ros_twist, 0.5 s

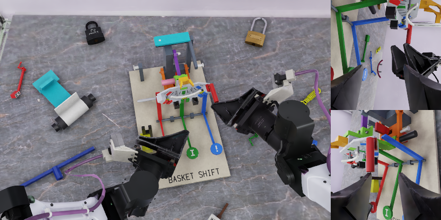R 345 -125 159, 79 53 -30, 14 -64 -75, 40. L 264 -18 142, 92 -34 -20, 15 -17 97, 60. Camera 5 6 868, 42 1 -91, 0 -100 -1

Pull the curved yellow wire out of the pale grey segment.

right_twist: {linear: {x: 0.017, y: 0.012, z: -0.005}, angular: {x: 0.00, y: 0.00, z: 0.00}}
right_gripper: {position: 0.038}
left_twist: {linear: {x: 0.000, y: 0.000, z: 0.000}, angular: {x: 0.00, y: 0.00, z: 0.00}}
left_gripper: {position: 0.060}
